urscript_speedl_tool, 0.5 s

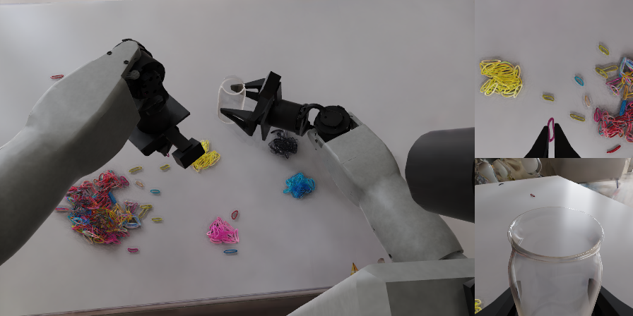R 54 881 506, -92 18 36, 36 0 93, 54. L -71 815 364, 13 98 -14, -73 0 -69, 5. Camera 938, 7 92 39, 100 -7 0

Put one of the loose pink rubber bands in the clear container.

speedl(in_tool([0.000, 0.000, 0.000, 0.00, 0.00, 0.00]), a=5) # right
rq_move(114) # right
speedl(in_tool([0.001, -0.108, -0.029, 0.02, 0.06, -0.13]), a=5) # left
rq_move(251) # left
